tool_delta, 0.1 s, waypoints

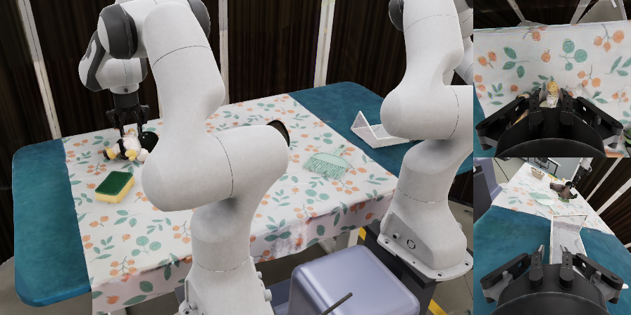R 581 704 1234, -83 56 0, -27 -39 88, 36. L -347 697 1230, 0 100 0, 94 0 34, 42. Camera 747, 0 54 84, 100 0 0

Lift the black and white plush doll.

R500500500500500500501 L501500501499499500458
